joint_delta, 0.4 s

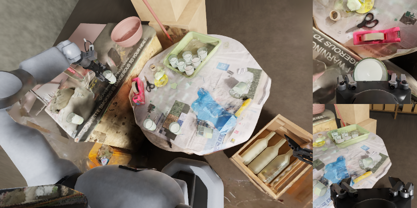R joints -130 50 108 121 51 -36 -54, 299 -458 307, 76 29 -58, 35 -94 0, 90. L joints 109 60 -33 -64 -67 2 55, 598 451 273, 14 3 -99, -96 -23 -15, 69. Camera 151 -217 868, 36 40 -84, 17 -91 -37

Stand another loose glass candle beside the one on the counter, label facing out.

L334406719429329631454478
